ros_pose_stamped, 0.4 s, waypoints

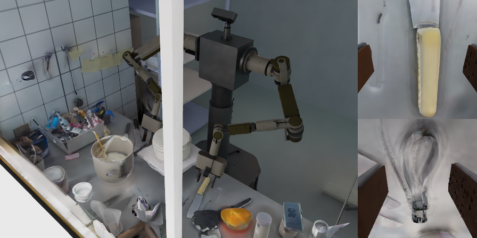R 472 -224 43, 40 1 -92, -2 100 0, 51. L 540 303 82, 20 -4 -98, 27 -96 10, 77. Camera 1584 1051 1366, -61 -55 -56, -67 74 0
right_pose: {position: {x: 0.4724, y: -0.2242, z: 0.0428}, orientation: {x: -0.010, y: 0.979, z: 0.001, w: 0.203}}
right_gripper: {position: 0.0510}
left_pose: {position: {x: 0.5396, y: 0.3030, z: 0.0819}, orientation: {x: 0.984, y: 0.143, z: 0.097, w: 0.036}}
left_gripper: {position: 0.0766}

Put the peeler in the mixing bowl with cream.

right_pose: {position: {x: 0.4734, y: -0.2242, z: 0.0355}, orientation: {x: -0.010, y: 0.979, z: 0.001, w: 0.203}}
right_gripper: {position: 0.0517}
left_pose: {position: {x: 0.5396, y: 0.3028, z: 0.0819}, orientation: {x: 0.984, y: 0.143, z: 0.097, w: 0.036}}
left_gripper: {position: 0.0753}
